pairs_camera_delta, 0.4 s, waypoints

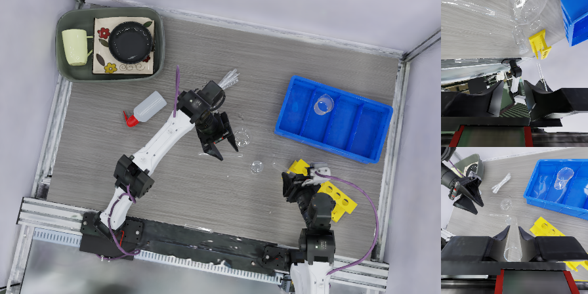R 198 80 1302, -25 -78 58, 94 -5 34, 18. L 20 12 1354, 47 50 73, 85 -48 -23, 48. Camera 1526, 1 -12 -99

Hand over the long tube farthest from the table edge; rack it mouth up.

R: position x=+138 y=+34 z=-10 rotation rx=-19.2 ry=+19.0 rz=-1.3 grip=-18 | L: position x=-16 y=+0 z=+26 rotation rx=+17.7 ry=+6.8 rz=+24.3 grip=+1
